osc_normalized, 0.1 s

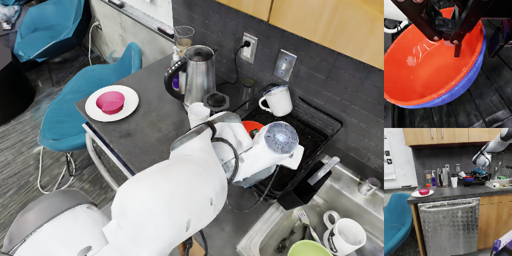R 764 -295 207, 50 9 -86, -63 -65 -43, 40. Camera 227 -279 910, 60 25 -76, 37 -93 -1

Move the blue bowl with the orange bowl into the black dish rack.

[0.000, 0.000, 0.000, 0.000, 0.000, 0.000, 0.09]
